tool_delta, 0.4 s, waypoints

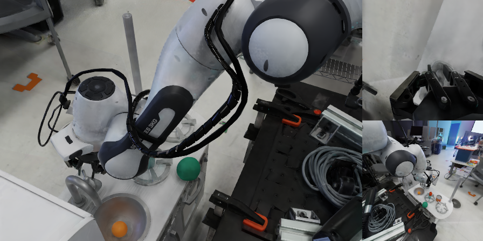R -259 768 476, -27 96 3, 96 27 -7, 32. Camera 820, 0 76 65, 100 0 0

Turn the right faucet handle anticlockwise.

R500517485500500536499
